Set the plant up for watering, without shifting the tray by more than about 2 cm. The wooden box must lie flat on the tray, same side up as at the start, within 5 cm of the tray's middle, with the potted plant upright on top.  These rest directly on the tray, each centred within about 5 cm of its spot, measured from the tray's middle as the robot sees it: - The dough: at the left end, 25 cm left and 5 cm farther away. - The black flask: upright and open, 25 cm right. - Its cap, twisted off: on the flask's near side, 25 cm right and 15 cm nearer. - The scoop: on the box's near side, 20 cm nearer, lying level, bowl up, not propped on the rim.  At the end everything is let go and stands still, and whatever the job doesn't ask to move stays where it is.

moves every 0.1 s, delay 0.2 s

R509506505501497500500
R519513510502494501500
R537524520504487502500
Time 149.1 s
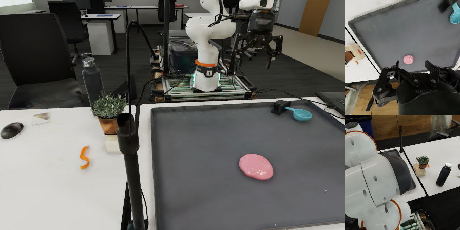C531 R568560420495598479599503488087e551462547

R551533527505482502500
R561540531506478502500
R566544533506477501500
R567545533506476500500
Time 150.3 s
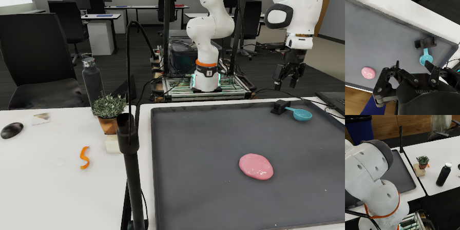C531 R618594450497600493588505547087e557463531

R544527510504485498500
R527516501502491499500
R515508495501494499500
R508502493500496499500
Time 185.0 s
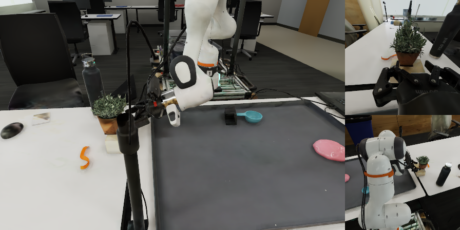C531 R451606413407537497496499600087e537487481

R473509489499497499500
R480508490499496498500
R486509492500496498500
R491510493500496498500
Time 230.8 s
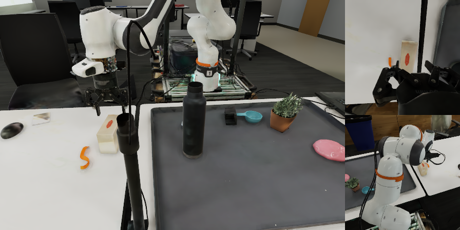C531 R445602411500600499600500503087e518485491

R498499498
R499499498
hold
hold
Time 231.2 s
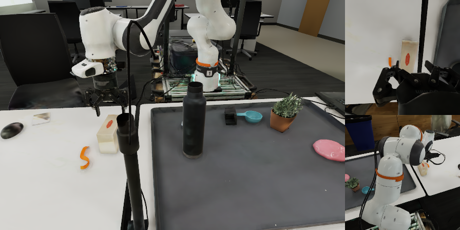C531 R444602410500600499600500503087e518485491

hold
hold
R498510500501503499500
R495521499501505499500
R495530499500506499500
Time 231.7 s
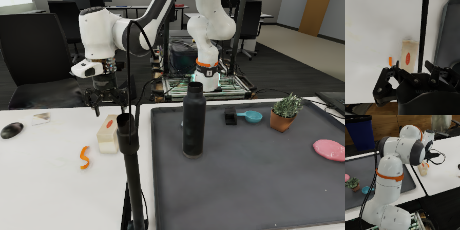C531 R444602410499600499600501503087e517486491

R495536498500506500500
R496533497499505500500
R497528497498504499500
R498517496498503499500
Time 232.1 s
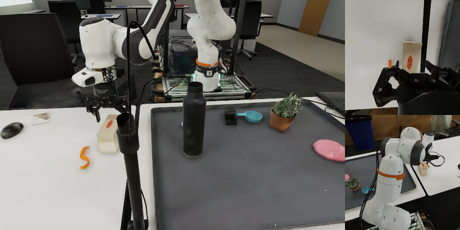C531 R443610411499600501600501501087e516489488

R499507495497503499500
R499501495497503499460
R500498495497503499460
R501498496497503499460
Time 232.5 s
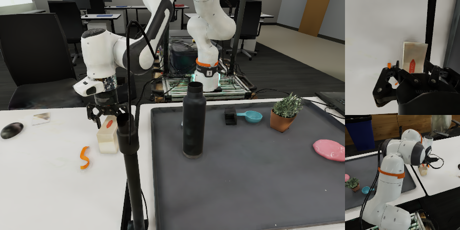C531 R443616411499600502600501500086e514492486

R501499497497503499460
R501500498498503499460
R501500500499502499460
R501500500499501499460
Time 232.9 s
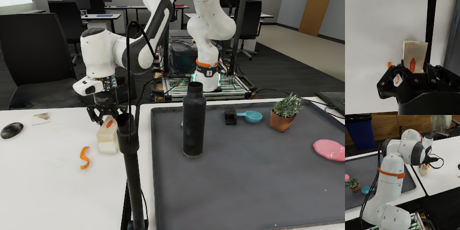C531 R442616410499600501600501499059e514492486

R502500500499500499460
R502500500
R502500500
R503500500
